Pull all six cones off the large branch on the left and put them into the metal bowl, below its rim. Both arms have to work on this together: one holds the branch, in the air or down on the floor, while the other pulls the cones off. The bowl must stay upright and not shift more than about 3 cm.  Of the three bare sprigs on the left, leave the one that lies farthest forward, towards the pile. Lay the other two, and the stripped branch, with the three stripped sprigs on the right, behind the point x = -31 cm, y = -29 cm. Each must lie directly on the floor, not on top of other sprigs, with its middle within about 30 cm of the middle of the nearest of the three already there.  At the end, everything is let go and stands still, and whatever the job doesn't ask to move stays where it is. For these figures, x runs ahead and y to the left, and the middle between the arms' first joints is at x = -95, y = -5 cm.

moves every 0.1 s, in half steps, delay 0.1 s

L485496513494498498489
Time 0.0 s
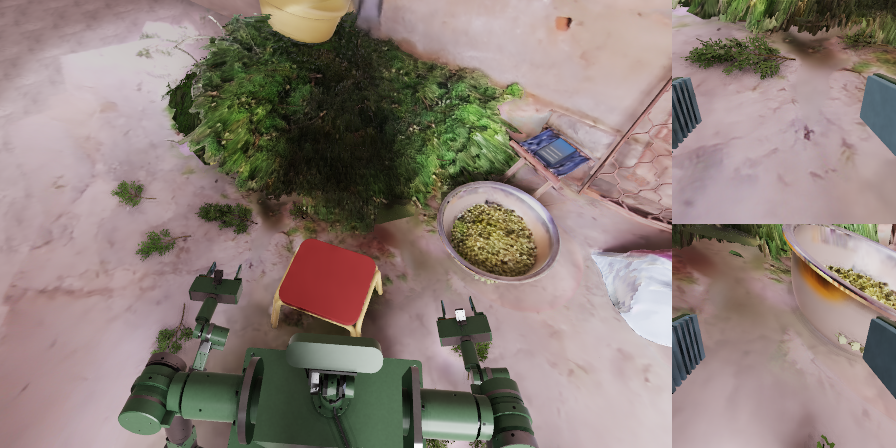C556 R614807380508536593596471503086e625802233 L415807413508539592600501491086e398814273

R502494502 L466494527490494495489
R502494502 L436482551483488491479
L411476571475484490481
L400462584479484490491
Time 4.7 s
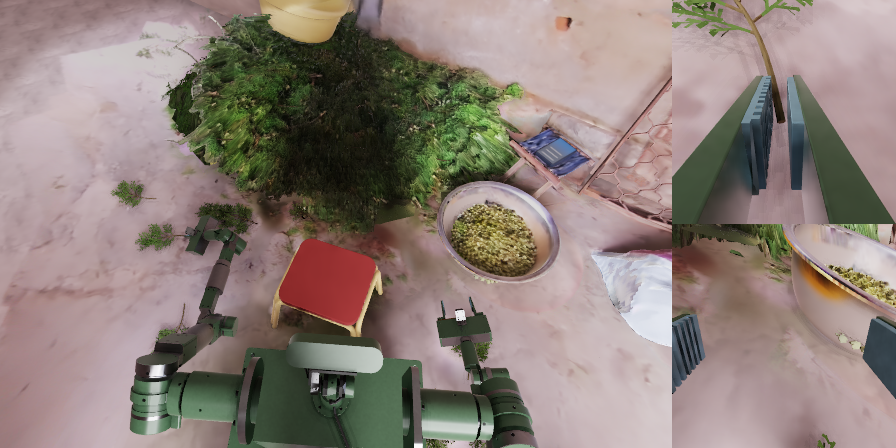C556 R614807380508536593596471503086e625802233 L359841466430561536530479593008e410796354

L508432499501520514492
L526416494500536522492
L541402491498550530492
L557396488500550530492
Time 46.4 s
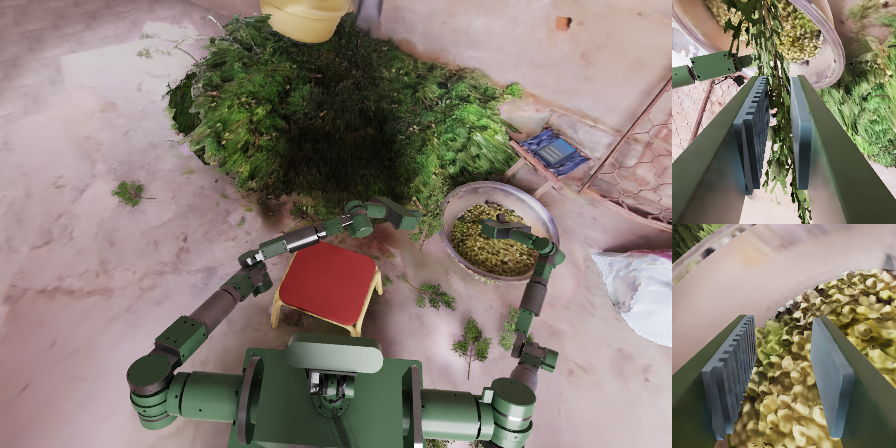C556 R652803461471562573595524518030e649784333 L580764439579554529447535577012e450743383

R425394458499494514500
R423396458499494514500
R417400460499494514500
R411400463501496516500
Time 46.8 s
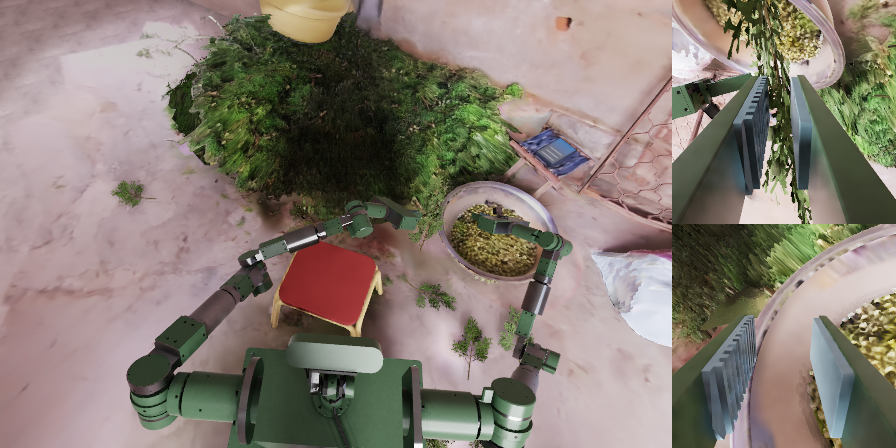C556 R634777450460559570591536521030e649784334 L580764439579554529447535577012e450743383

R403408469501496516500
R396414472499496514500
R388420478499496514500
R383426487499496516500e442492551
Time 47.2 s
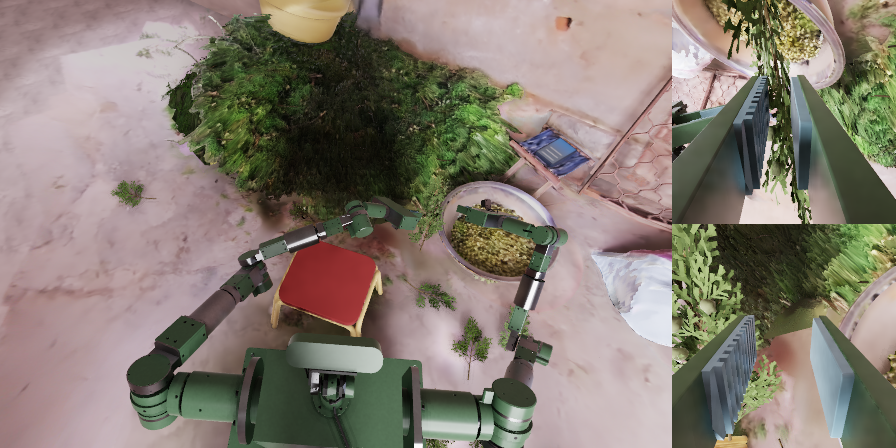C556 R611758444452554569585547523030e643782340 L580764439579554529447535577012e450743383

R407446493499496512500e445492544
R432464499499498508500
R466482501
R492494501
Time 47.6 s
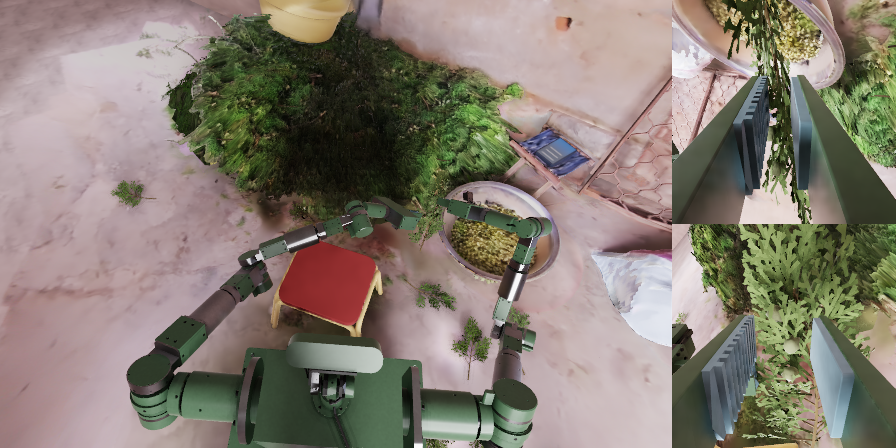C556 R597750443447551568582553524030e635781347 L580764439579554529447535577012e450743383

hold
hold
R493508511
R486516521
R478520530
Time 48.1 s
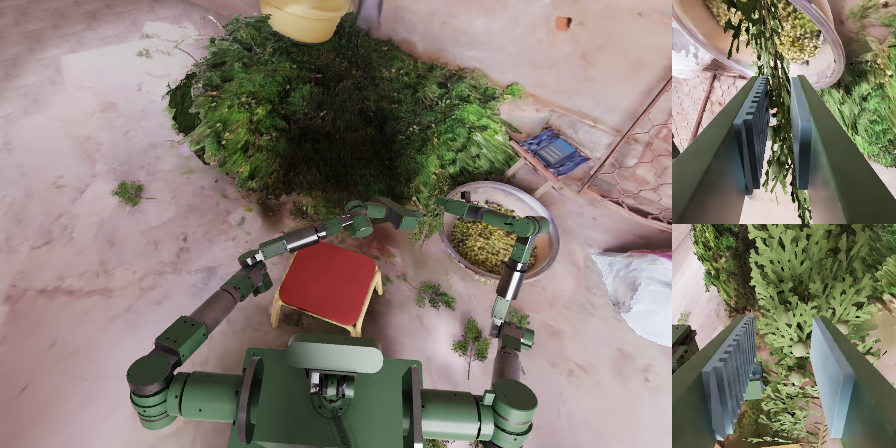C556 R595751445447551568581553524030e633781347 L580764439579554529447535577012e450743383

R475524536
R480520528
R483514519498500502500
R491508511498500502470
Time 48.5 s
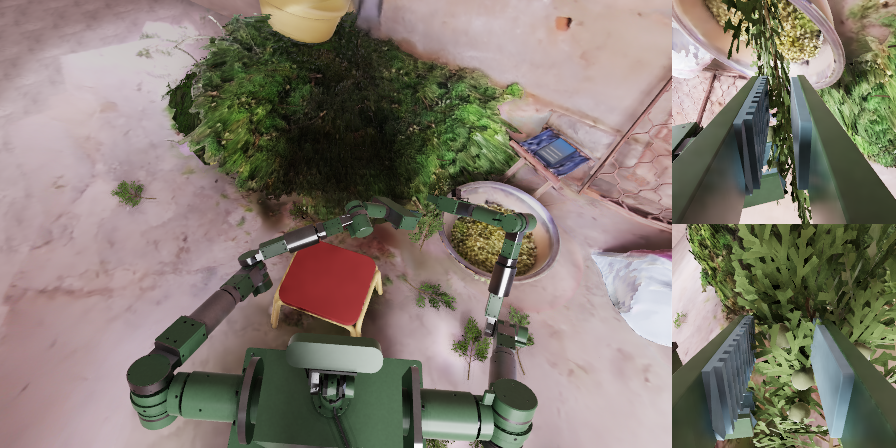C556 R591756451447551567581554523030e630782348 L580764439579554529447535577012e450743383

R498502502500500500470
R500500500500500500487
R500500502500500500488
R502498498500500500488
R504496496
R511488487
R518484477
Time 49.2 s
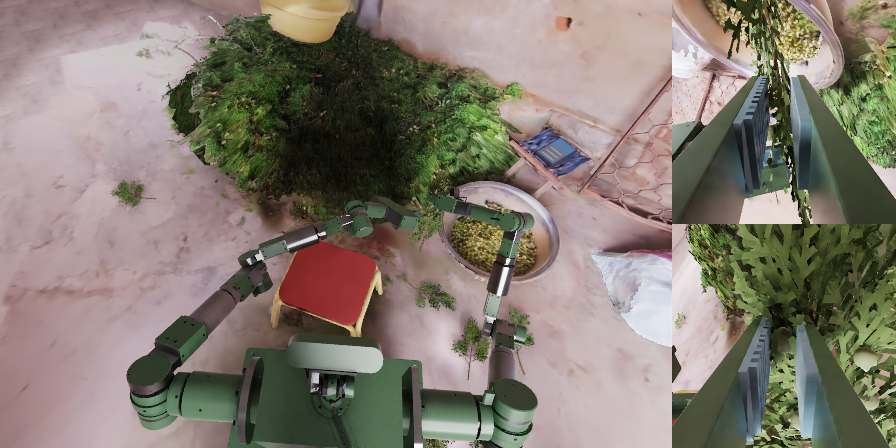C556 R591755450447552567581554523013e630782349 L580764439579555529447535577012e450743383

R520480476
R518482477
R511490487e498500500
R504498498e492502503
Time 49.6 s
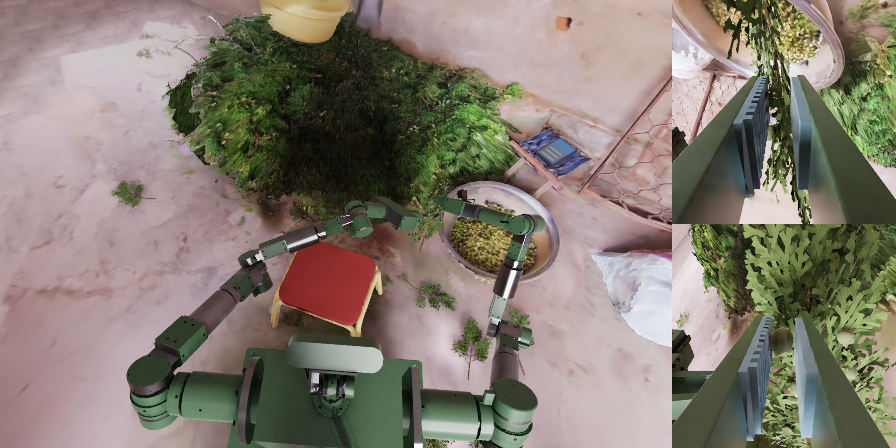C556 R595751446447551567581554523013e633781348 L580764439579555529447535577012e450743383

hold
hold
hold
R524508496502502496490
R548520494501502492490
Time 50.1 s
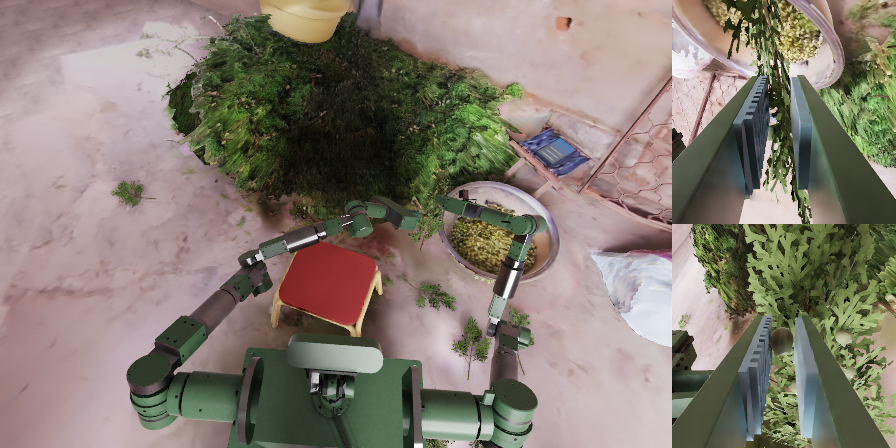C556 R596752446447551568582553523013e634782347 L580764439579555529447535577012e450743383

R586540498501504488490
R614554499501504486490
R621564507499504484490
R617568515501506484490
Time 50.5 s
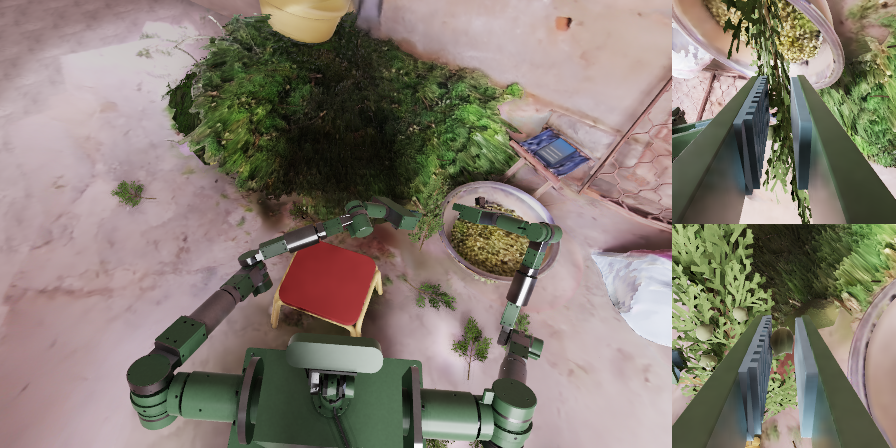C556 R615761445454556569587545522013e641783341 L580764439579555529447535577012e450743383

R614574519501506486490
R610578524499504488490
R604580528501504486490
R603584532501504486490
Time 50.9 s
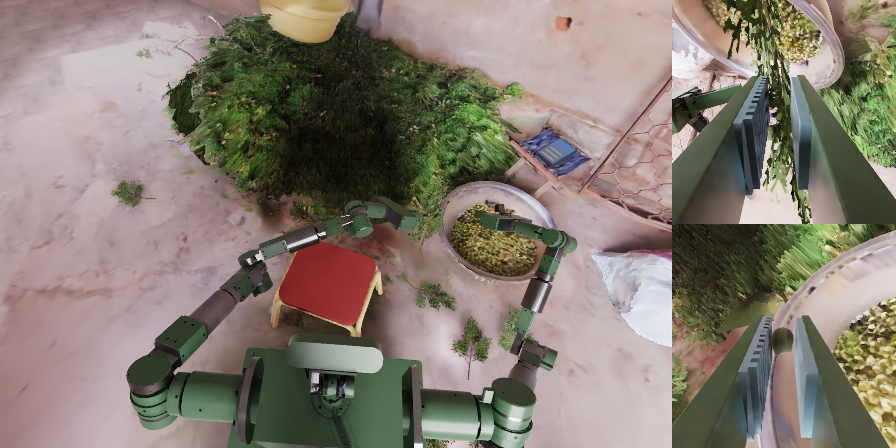C556 R639777450462560571592534520013e649783335 L580764439579555529447535577012e450743383

R599590533499504488490
R593592531501506486490
R586598530501506486490
R580604528501504486490
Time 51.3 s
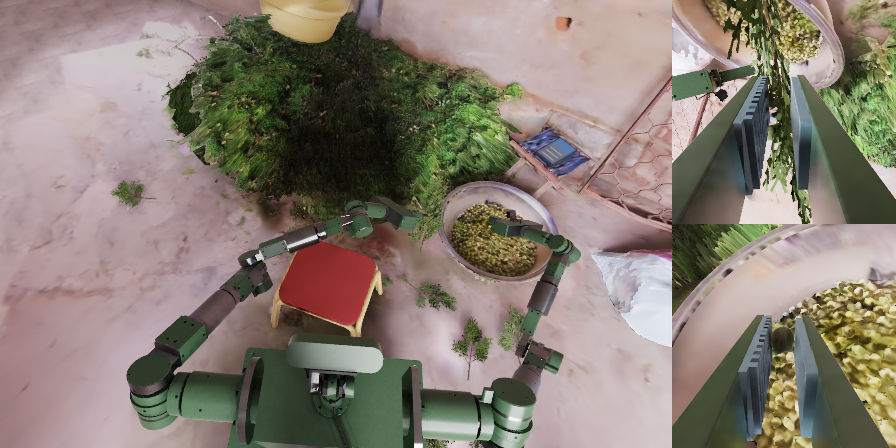C556 R662800459472563573596523517013e652782333 L580764439579555529447535577012e450743383

R564598521501504486490
R549594516499504488490
R527568508500502494514
R506540502500502500506
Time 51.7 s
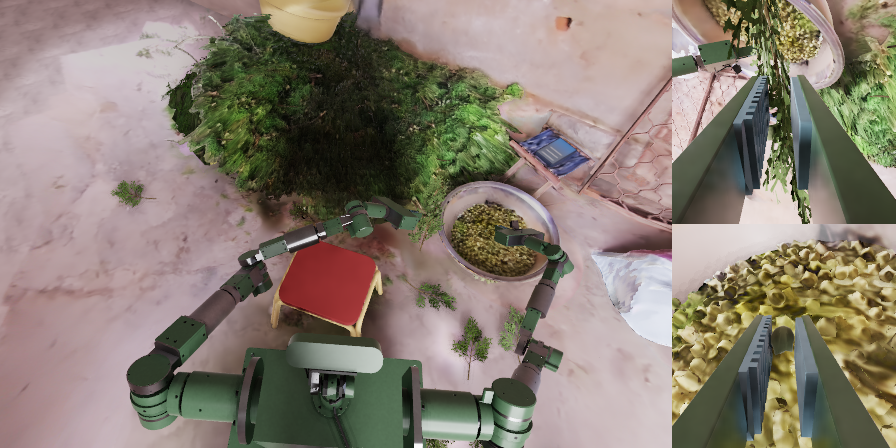C556 R674820462480565573598514515020e651782334 L580764439579555529447535577012e450743383

R500518500500500500510
R500506500500500500509
hold
hold
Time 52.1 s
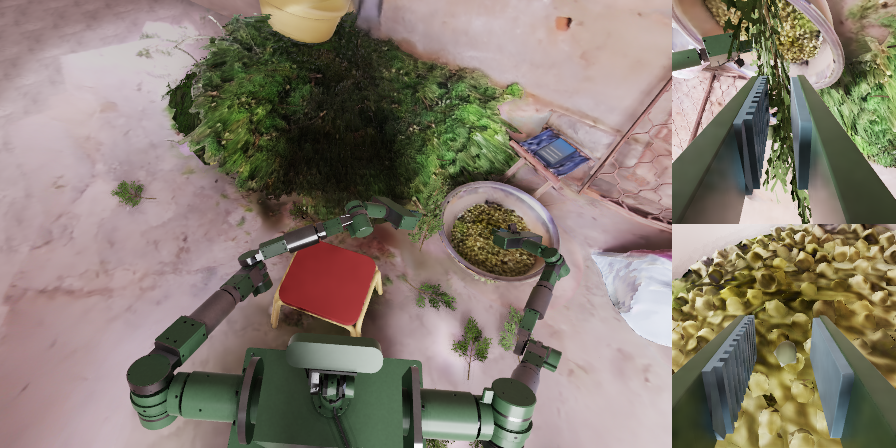C556 R674822462480565573598514515030e651782334 L580764439579555529447535577012e450743383

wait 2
R490476497500498504500
R477454492501498508500
R457424483499498512500
R440402474499496514500
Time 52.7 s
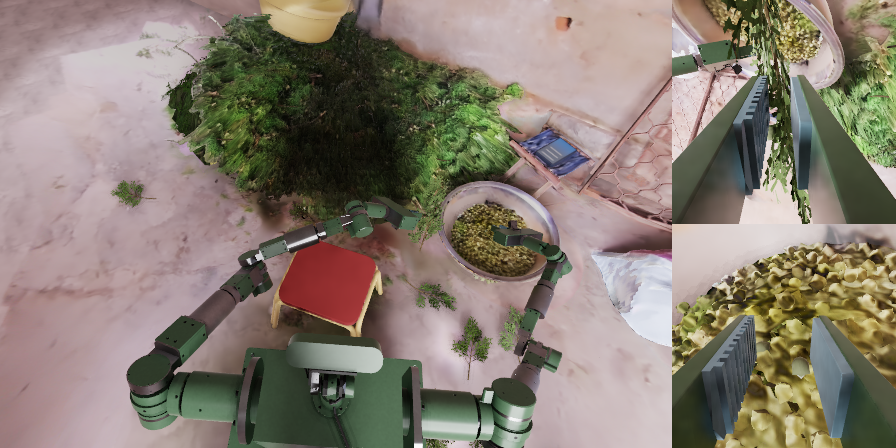C556 R668813460475564573597520515030e651783333 L580764439579555529447535577012e450743383

R430398471499496514500
R423402468499496514500
R417408466499494514500
R413412464499496514500
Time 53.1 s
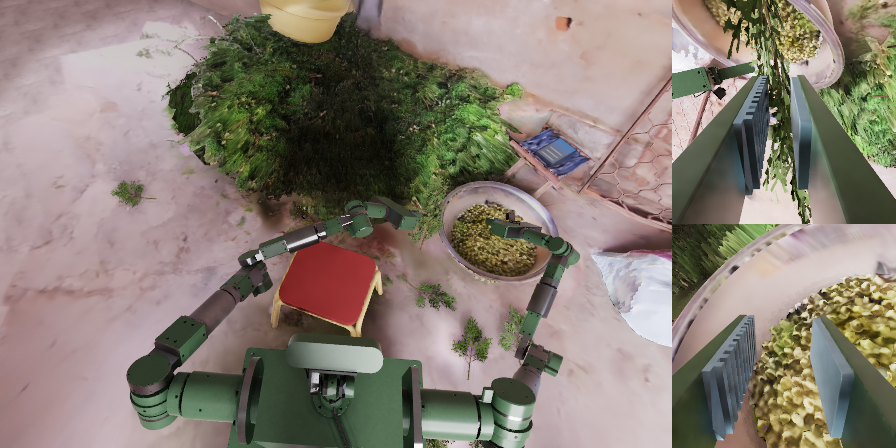C556 R652790453466561572593531518030e651784332 L580764439579555529447535577012e450743383

R407414467499496514500
R403418469499496514500
R400422473499496514500
R394422478501494516500
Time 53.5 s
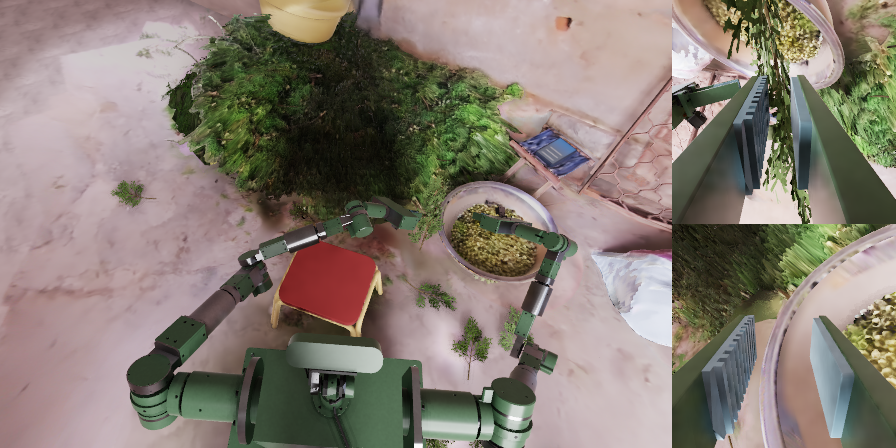C556 R631772447458557570589542519030e647784335 L580764439579555529447535577012e450743383

R390428484499494516500
R389434492499496516500
R412450499501496512500
R438468503501496508500
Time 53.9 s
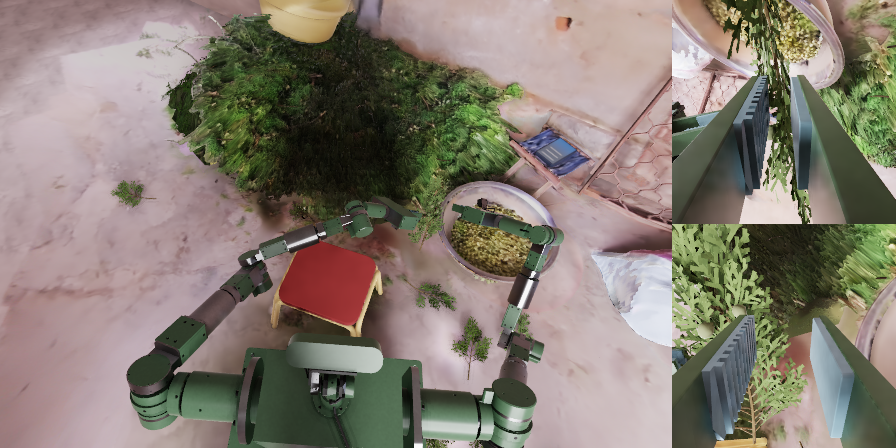C556 R610759444449552569583551522030e640784340 L580764439579555529447535577012e450743383

R470484502
R494496500
hold
hold
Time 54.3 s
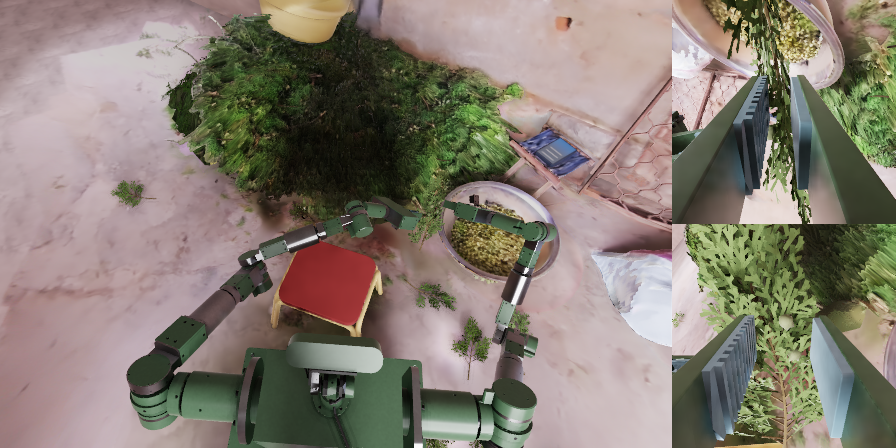C556 R605756445447551568581553524030e637783343 L580764439579555529447535577012e450743383

R491510509498500502500
R483518519498498504500
R478524528498496504500
R474532534498496506500
R476524528
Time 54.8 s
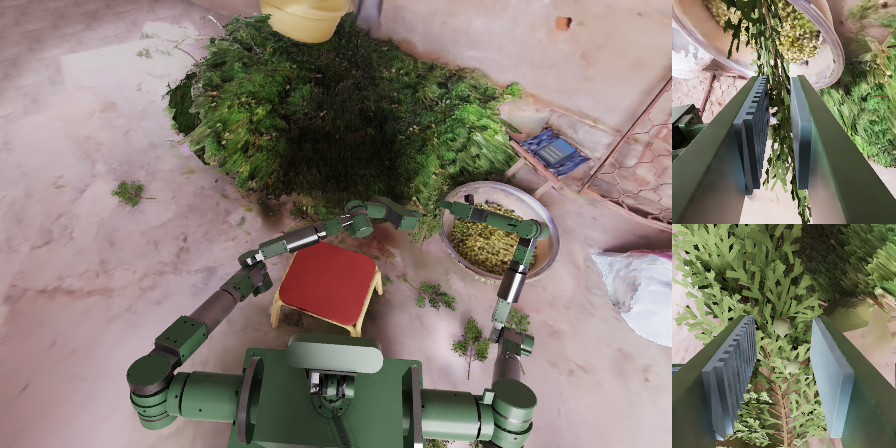C556 R601761450444550566579557524030e634784344 L580764439579555529447535577012e450743383

R480516522
R489510513500500500470
R496504502500500500470
R498498500500500500487
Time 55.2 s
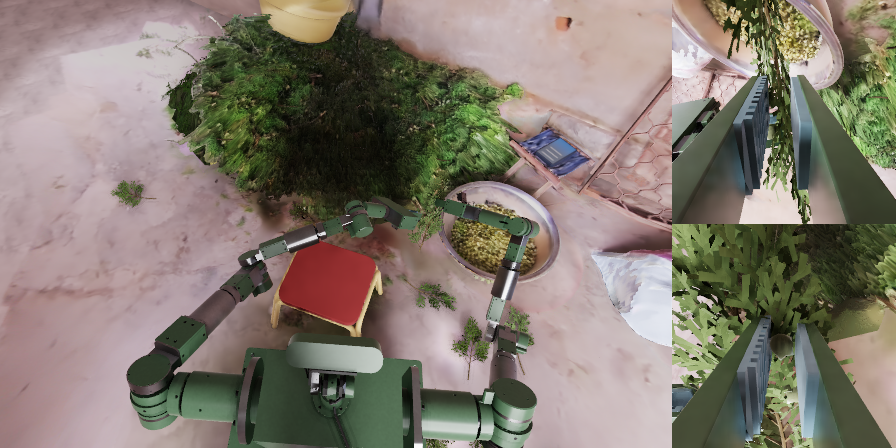C556 R598764453443550566578557524012e631785345 L580765439578555529446536576012e450743383

R500500500500500500489
R502500498500500500489
R504498496500500500489
R511490487
R518482479
R522482476
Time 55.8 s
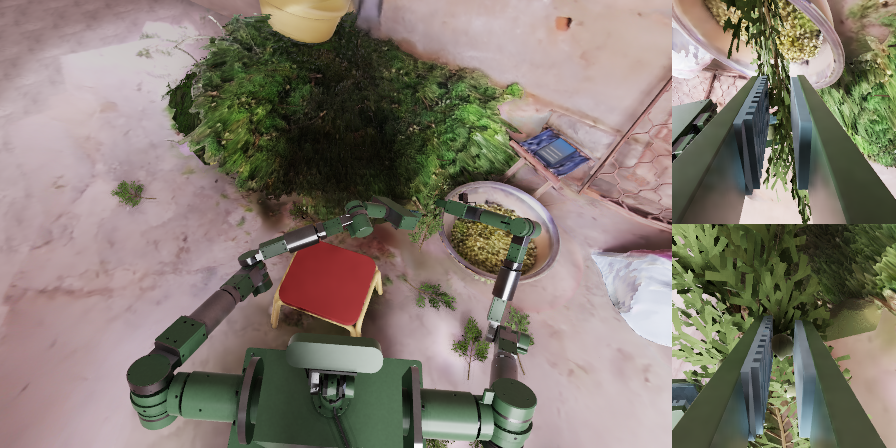C556 R599762451444550566579557524012e632784345 L580764439579554529447535577012e450743383

R522484476
R513490487
R504498496
hold
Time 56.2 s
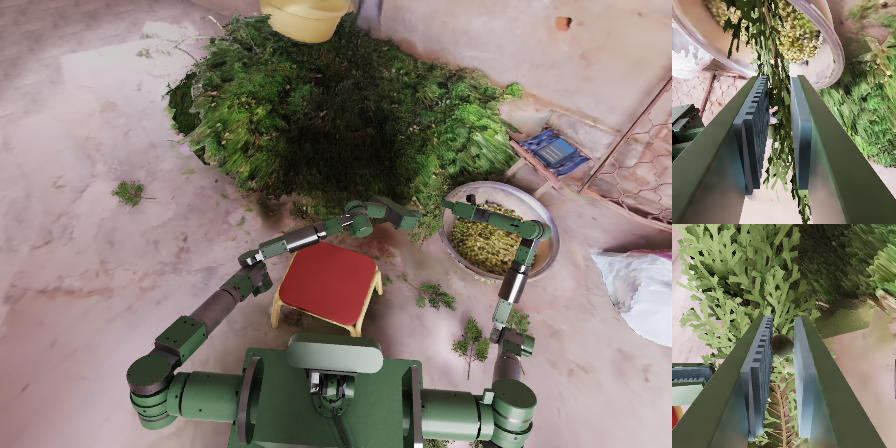C556 R603759448444549566579557524012e636784343 L580764439579555529447535577012e450743383

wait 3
R522510496502502496490
R546520493501502492490
R580544494501504486490
R606560494500506480490
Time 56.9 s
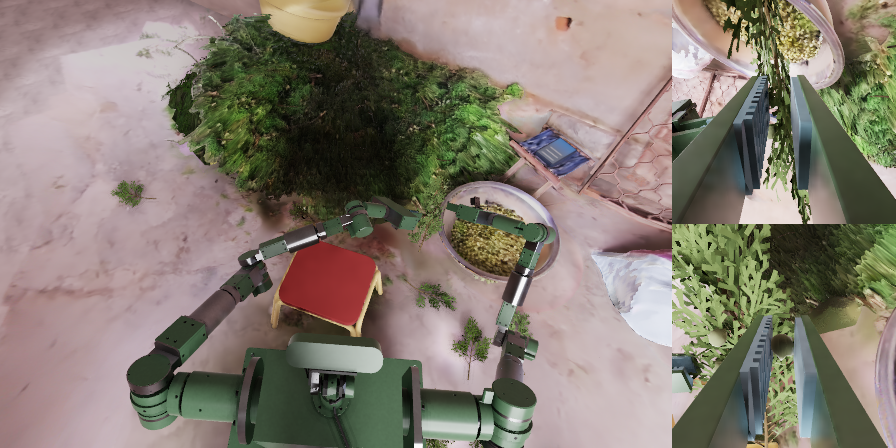C556 R612764446447552567582552524012e640785340 L580764439579555529447535577012e450743383

R612572502500506480490
R609576510503506482490
R603584514501506482490
R600588521501506482490
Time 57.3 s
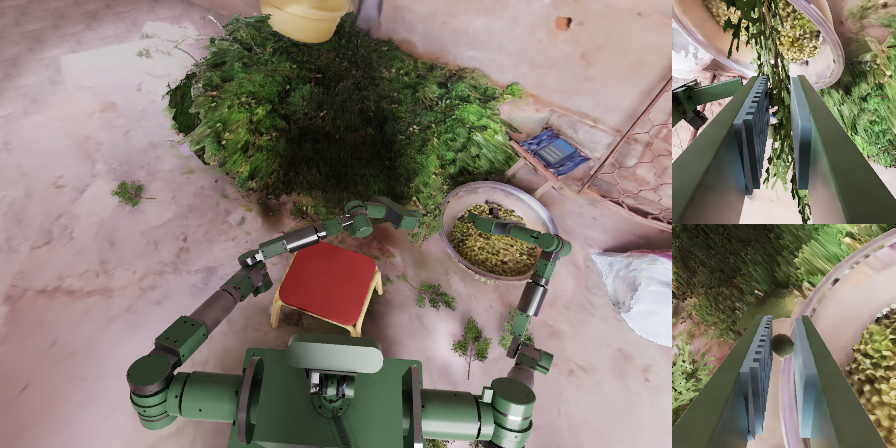C556 R633778448457558570589540522012e647786333 L580764439579555529447535577012e450743383

R594590523501506482490
R588594523501506482490
R580600522500506480490
R576606520500506480490
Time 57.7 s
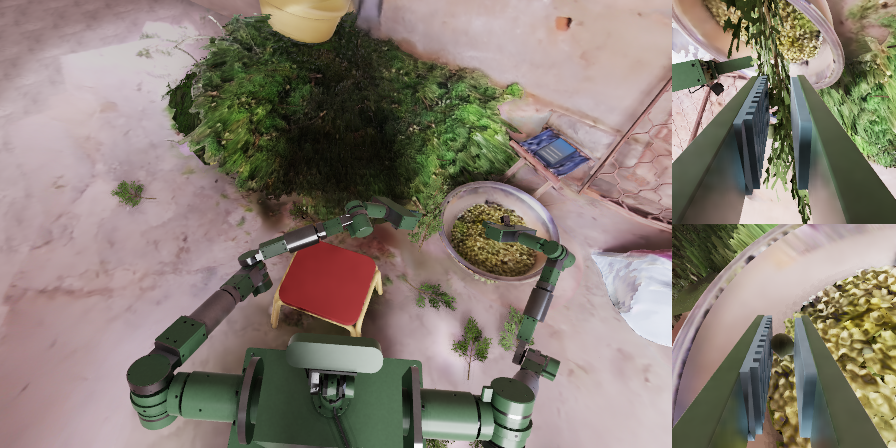C556 R653799453469562572595526518012e650787329 L580764439579555529447535577012e450743383

R559600514501506484490
R543594509501504488490
R520566504501502492514
R504538500500502498507
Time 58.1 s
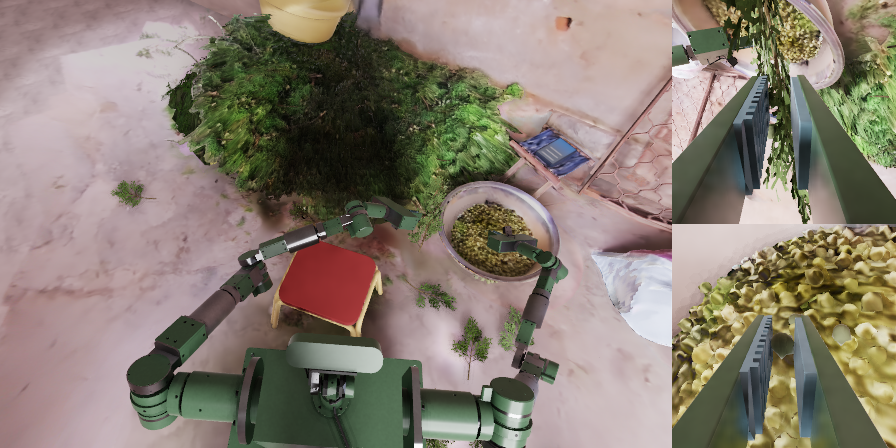C556 R665819455479565574598515515016e649789326 L580764439579555529447535577012e450743383

R500518500500500500511
R500504500500500500509
hold
hold
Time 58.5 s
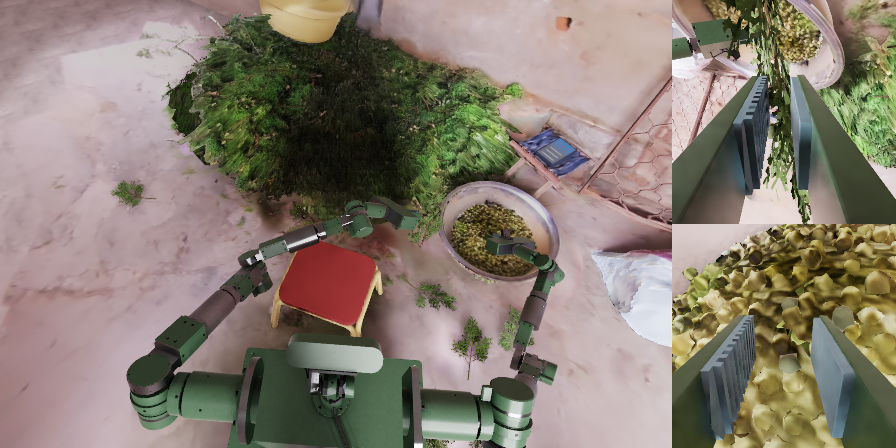C556 R666823456480565574598514514030e649790326 L580764439579555529447536577012e450743383

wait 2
R488478497498498504500
R477456494499498508500
R459424487501496512500
R440402478499494516500
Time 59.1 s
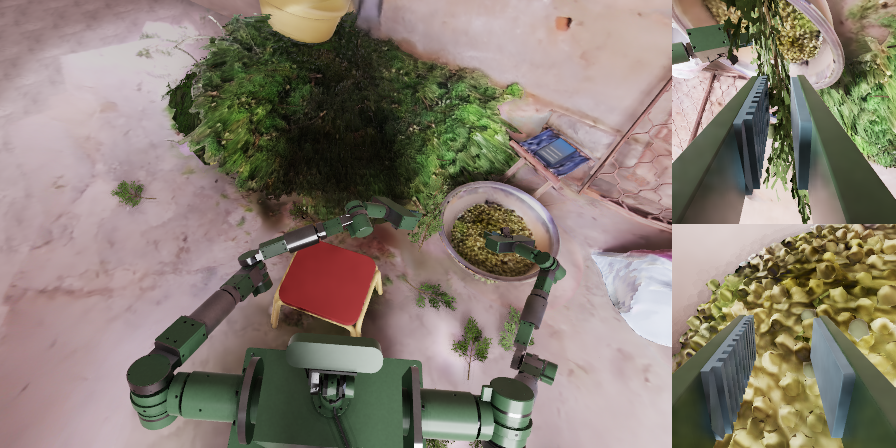C556 R661816455476564573597518515030e649789326 L580764439579555529447536577012e450743383

R430398473499494516500
R425400470499496516500
R420404470497496516500
R416408470497494516500
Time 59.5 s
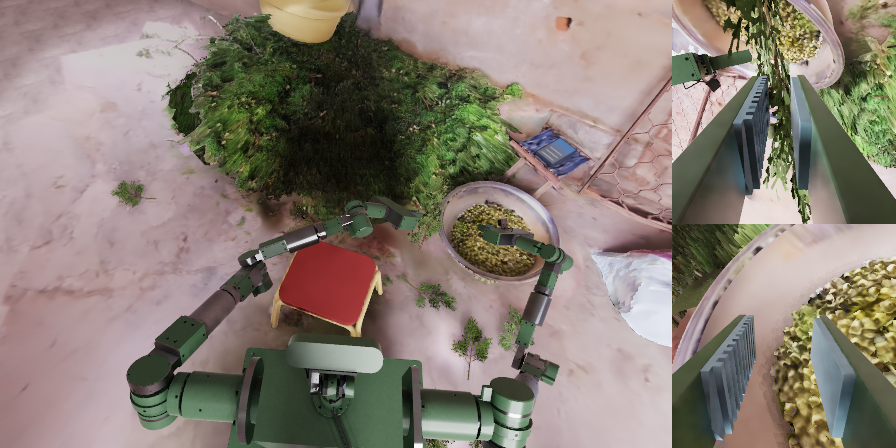C556 R644791448465561571593533518030e649789327 L580764439579555529447536577012e450743383

R410412471499494516500
R408416471499496516500
R402420475499494516500
R398422482499494516500
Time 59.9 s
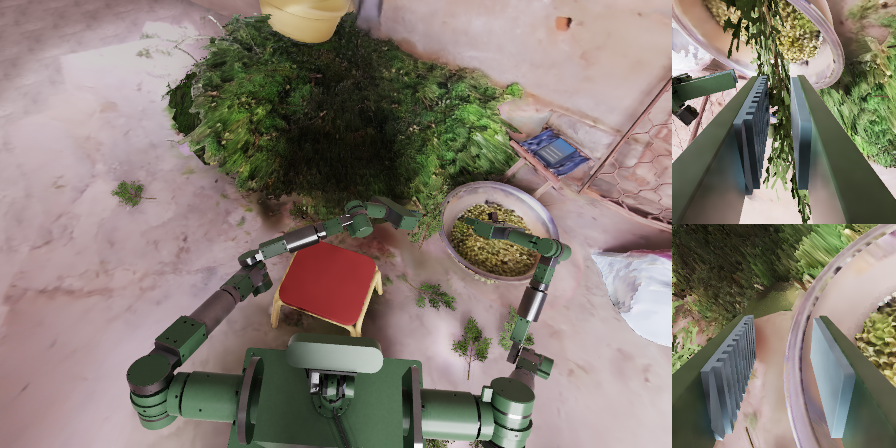C556 R623773442454557569587545521030e645788332 L580764439579555529447536577012e450743383

R393426490499494516500
R389430494501494516500
R414450498501496514500
R440468503499496510500
